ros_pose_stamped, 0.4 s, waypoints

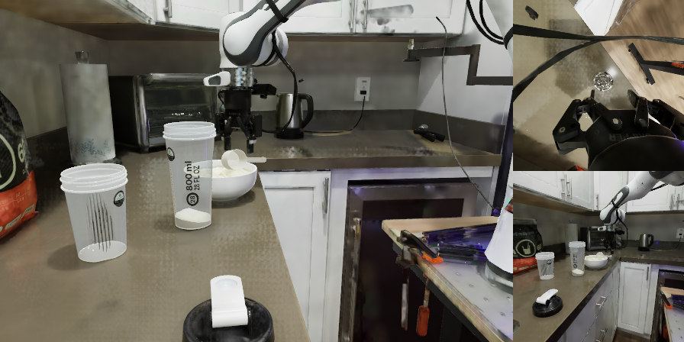R 517 -421 73, -1 0 -100, -77 64 1, 76. Camera 525 563 270, -6 -97 -25, -100 6 0
pose: {position: {x: 0.5168, y: -0.4211, z: 0.0728}, orientation: {x: 0.424, y: -0.906, z: -0.003, w: 0.002}}
gripper: {position: 0.0755}

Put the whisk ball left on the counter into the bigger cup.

pose: {position: {x: 0.5192, y: -0.4437, z: 0.0471}, orientation: {x: 0.425, y: -0.905, z: -0.001, w: 0.002}}
gripper: {position: 0.0758}
